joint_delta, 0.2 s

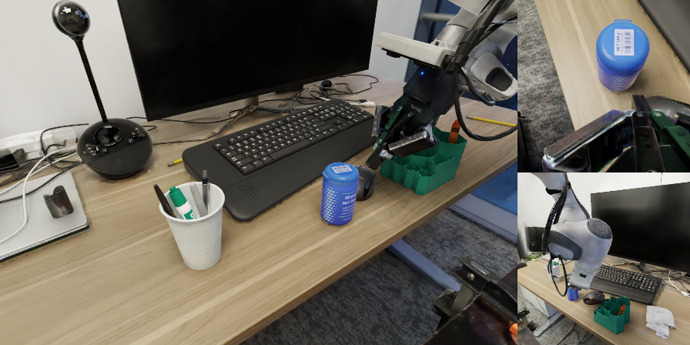R joints -6 30 5 -125 64 147 46, 556 77 96, 15 55 -82, 97 -26 1, 0. Camera 252 455 368, 75 -39 -54, -48 -87 -4

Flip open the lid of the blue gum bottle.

R493471505466520502500501
